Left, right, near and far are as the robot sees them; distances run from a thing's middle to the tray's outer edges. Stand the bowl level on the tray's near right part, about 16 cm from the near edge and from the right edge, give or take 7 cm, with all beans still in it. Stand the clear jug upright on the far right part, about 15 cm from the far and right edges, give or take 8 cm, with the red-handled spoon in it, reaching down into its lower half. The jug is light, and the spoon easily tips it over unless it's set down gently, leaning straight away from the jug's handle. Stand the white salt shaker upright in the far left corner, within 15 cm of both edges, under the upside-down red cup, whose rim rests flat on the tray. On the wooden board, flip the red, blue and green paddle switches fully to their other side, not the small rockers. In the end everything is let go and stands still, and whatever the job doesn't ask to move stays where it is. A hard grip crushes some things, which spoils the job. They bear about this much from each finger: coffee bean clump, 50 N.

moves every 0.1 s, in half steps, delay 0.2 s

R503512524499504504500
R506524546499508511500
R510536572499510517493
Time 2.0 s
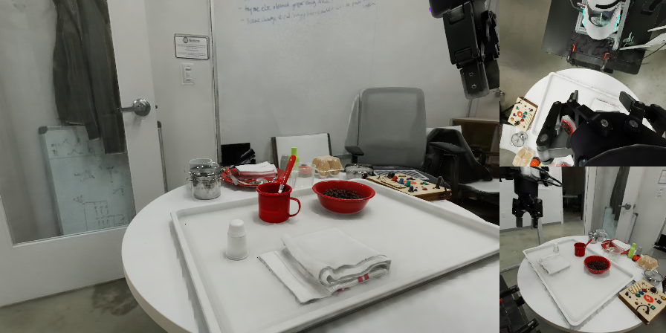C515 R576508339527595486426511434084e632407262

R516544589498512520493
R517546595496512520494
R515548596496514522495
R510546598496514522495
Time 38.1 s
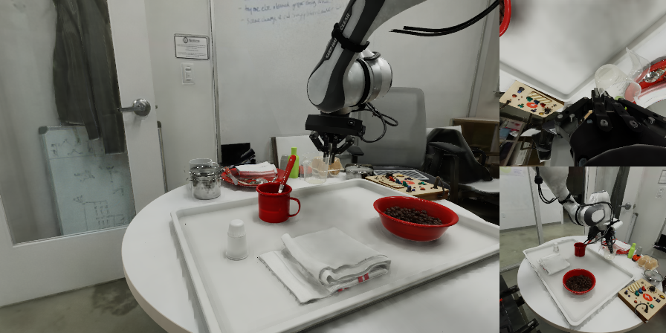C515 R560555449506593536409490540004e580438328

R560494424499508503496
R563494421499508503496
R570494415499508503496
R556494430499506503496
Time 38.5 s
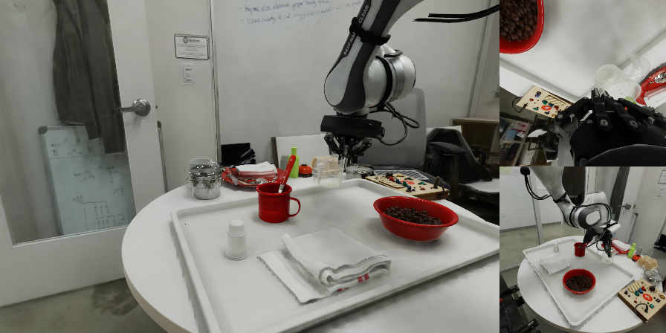C515 R569556440507593535410490543004e583432325

R547506435499506503496
R539516444
R538524448
R532524456
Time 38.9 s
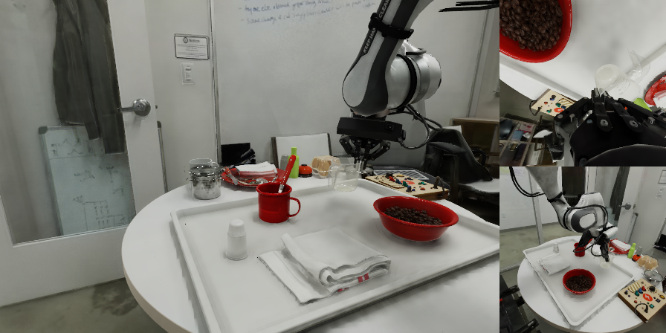C515 R577557432508593535412490546004e586428321

R523522466
R515520474
R509520481
R508518487
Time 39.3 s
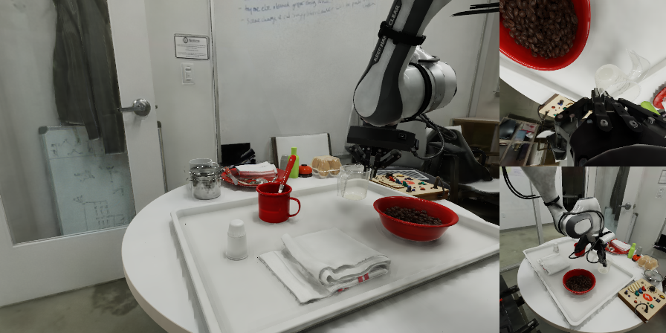C515 R581561427509593535412491547004e586427321

R510520491
R510520493
R510520493
R509516495
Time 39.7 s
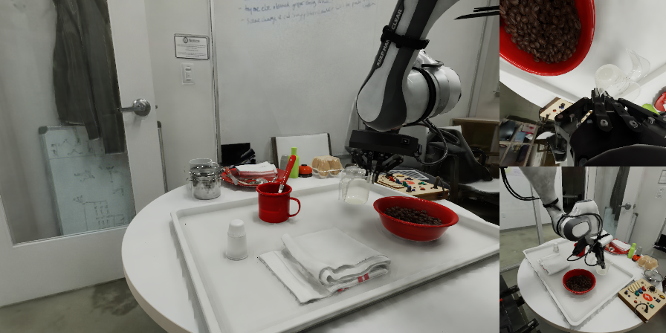C515 R581563426508593535412490547004e587428322

R508514498
R508512500
R508510500
R508510500
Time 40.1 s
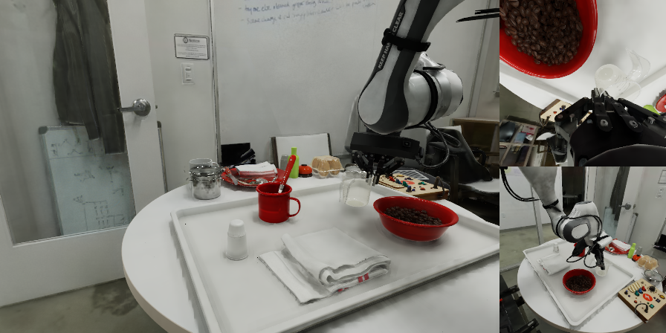C515 R582564425508593535412490547004e587428322

R508510500
R506510498
R504508499
R502504499498500501530
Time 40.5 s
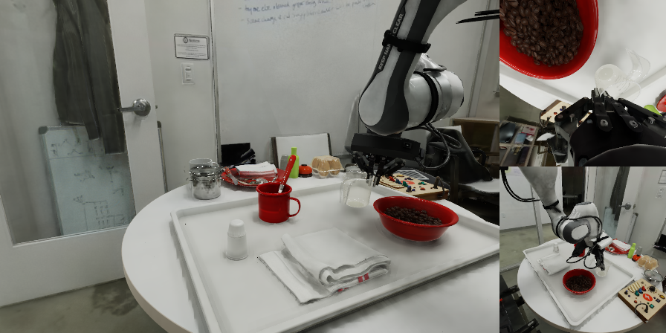C515 R582565425508593535413489547004e587428323

R500502500498500501530
R500500500498500501528
R500500500500500500519
R498500501500500500510
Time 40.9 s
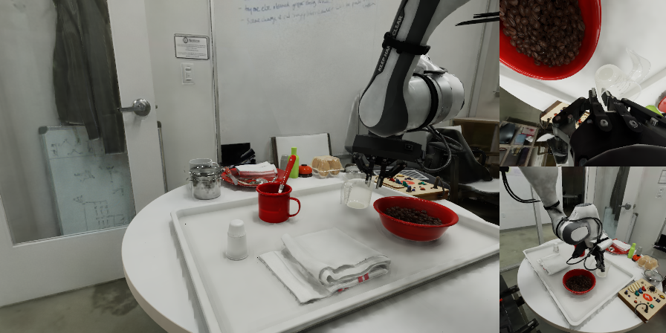C515 R583566425507594535413489547019e588428324

hold
hold
hold
hold
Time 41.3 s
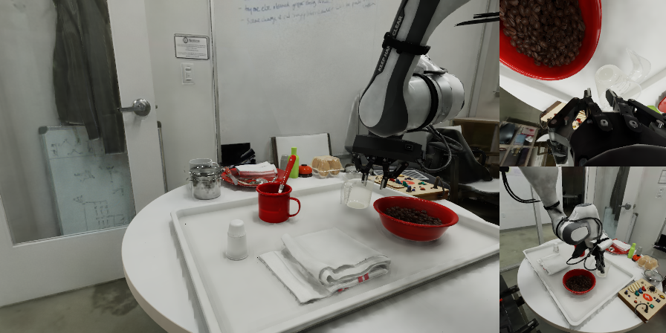C515 R583566425507594535413489547034e588428323

R495472491
R490446482498502501500
R457418482489506504500
R425398475480510509500
R406400481474512512500
R407412490474514512500
R419428496474516510500
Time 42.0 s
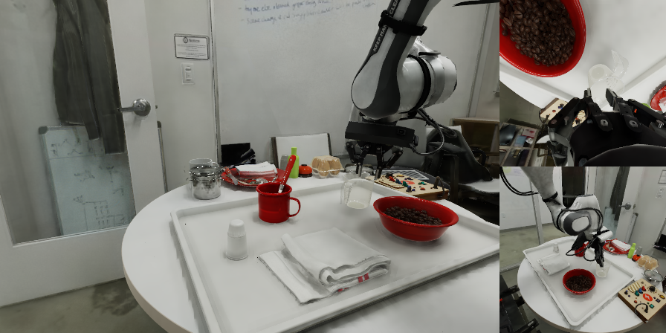C515 R576557424505595530413489549034e588425319

R447454498480514504500
R444460501480514504500
R435462500479514507500
R421458502475516508500
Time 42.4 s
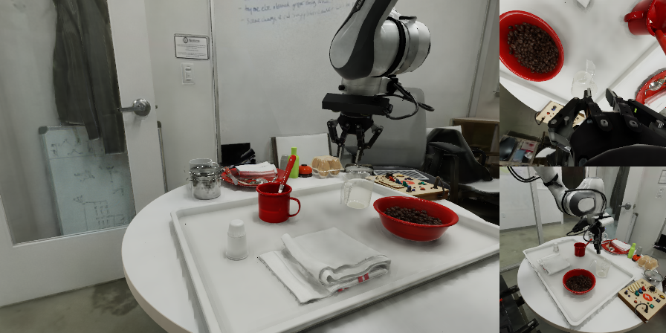C515 R564547424501598520416490553034e590422316

R437468505480514504500
R438468511480514504500
R437470513478516505500
R428466516477518505500
